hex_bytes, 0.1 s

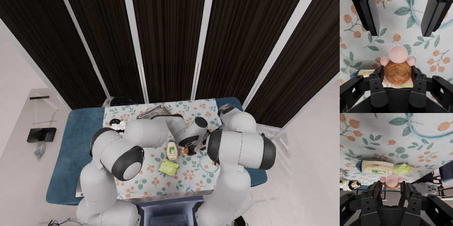R 190 1063 475, -78 58 -24, 29 0 -96, 48. L 108 1091 453, -13 99 -4, 30 1 -95, 46. Camera 1201, 0 83 56, 100 1 0

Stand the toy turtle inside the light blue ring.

7FF80088781182A7ED6FB7F68007FD8047F07FCEC9
